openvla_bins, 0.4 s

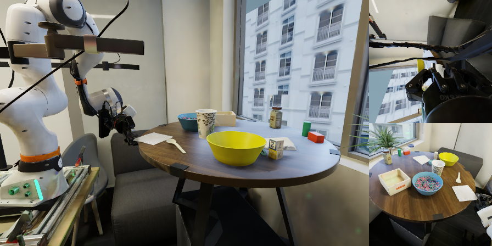R -205 67 813, 57 42 -70, -15 90 41, 36. Camera 243, -1 -98 -22

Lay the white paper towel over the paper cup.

128 128 128 128 128 128 108
